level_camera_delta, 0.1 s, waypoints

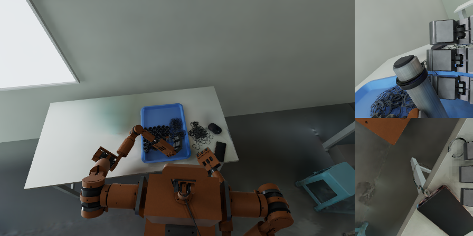R 221 1356 461, 39 87 -30, -50 -7 -86, 86, tips -130 -42 141, -190 -136 121, -167 -168 125, -141 -194 112. L -49 1333 711, 23 10 97, 96 -20 -21, 26, tips -135 63 125, -126 99 122, -98 121 122, -74 144 110. Camera 1399, 0 83 56, 100 0 0

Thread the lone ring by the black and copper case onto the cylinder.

R501501500500500500499t500499499i500500500m501500500r500500500 L500501500500500500501t500499501i500500500m501499500
